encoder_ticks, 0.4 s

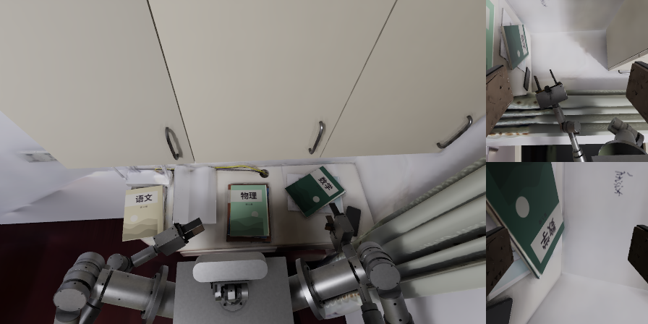R joints 36 -97 -88 -129 -106 -5 36, 300 -446 141, 94 6 -34, 34 3 94, 78. L joints 129 97 -63 -135 -90 34 2, 224 128 275, 47 -88 0, -1 -1 100, 77. Camera -97 -20 1296, 51 -3 -86, -5 -100 1
2453,939,1043,580,844,1987,2461,78,3518,3150,1331,508,1019,2437,2065,77

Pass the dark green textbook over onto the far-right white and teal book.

done
